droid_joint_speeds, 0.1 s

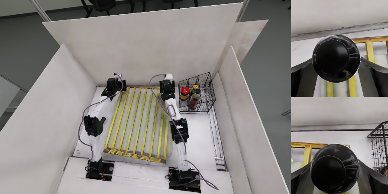R joints 12 133 116 -12 11 6, 631 -191 153, 86 -1 -51, -1 -100 0, 65. L joints -9 136 127 -20 -1 0, 647 205 164, 86 -12 -50, -14 -99 0, 65. Camera -12 -196 1064, 51 17 -84, 9 -99 -14

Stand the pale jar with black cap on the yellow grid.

[0.00, 0.00, 0.00, 0.00, 0.00, 0.00, 0.74, 0.00, 0.00, -0.01, -0.02, 0.00, 0.00, 0.74]
